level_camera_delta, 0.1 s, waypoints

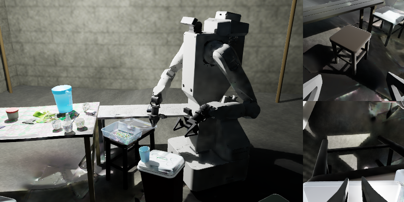R 16 897 1894, -10 98 -18, -59 -20 -78, 18. L 161 669 1330, -75 38 -54, -59 0 81, 89. Camera 1347, 0 34 94, 100 0 0

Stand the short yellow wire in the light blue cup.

R492499553497501494501 L500500500499499500500
